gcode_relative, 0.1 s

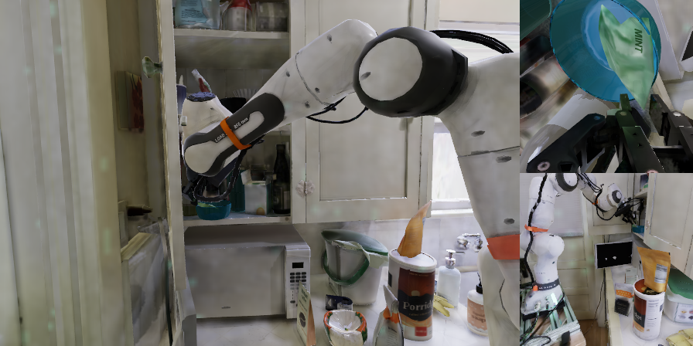R 740 183 427, 57 -15 -81, -45 76 -46, 25. Camera -64 460 576, 84 -54 -8, -54 -84 -1

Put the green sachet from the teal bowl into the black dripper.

G91 G1 X1.3 Y-0.4 Z-1.9 A0.0 B0.0 C0.0 S24.8
